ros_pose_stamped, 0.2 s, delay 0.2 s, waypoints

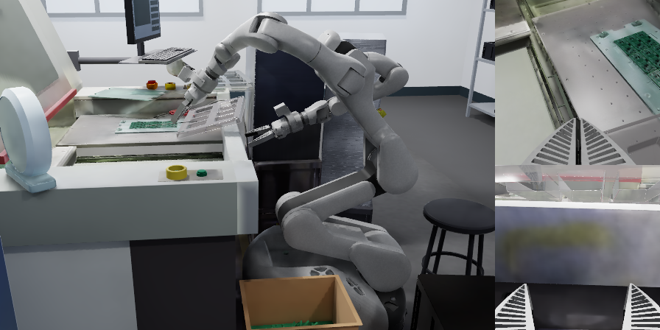R 291 -259 -34, 94 1 -35, 2 -100 3, 119. L 597 -131 97, 60 -23 -77, -42 -91 -5, 2. Camera 501 1786 599, -9 -93 -34, -100 10 0
right_pose: {position: {x: 0.2908, y: -0.2591, z: -0.0345}, orientation: {x: 0.822, y: 0.017, z: 0.570, w: 0.004}}
right_gripper: {position: 0.1190}
left_pose: {position: {x: 0.5966, y: -0.1309, z: 0.0968}, orientation: {x: 0.917, y: -0.208, z: 0.338, w: 0.050}}
left_gripper: {position: 0.0020}

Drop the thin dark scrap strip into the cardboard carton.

left_pose: {position: {x: 0.5578, y: -0.0984, z: 0.1091}, orientation: {x: 0.904, y: -0.285, z: 0.314, w: 0.060}}
left_gripper: {position: 0.0000}
